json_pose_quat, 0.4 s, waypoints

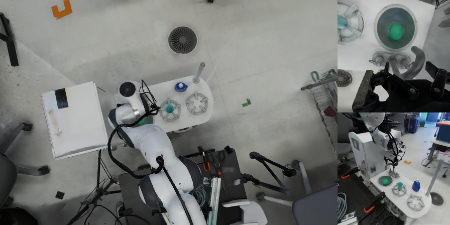R 672 206 133, -8 12 -99, -26 95 14, 87. Camera 497 21 1503, 7 -1 -100, -19 -98 -1
{"arm": {"position": [0.672, 0.206, 0.133], "rotation": [0.031, 0.135, -0.988, -0.066], "gripper": 0.087}}

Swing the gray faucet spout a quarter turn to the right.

{"arm": {"position": [0.665, 0.188, 0.128], "rotation": [0.045, 0.251, -0.967, -0.024], "gripper": 0.065}}
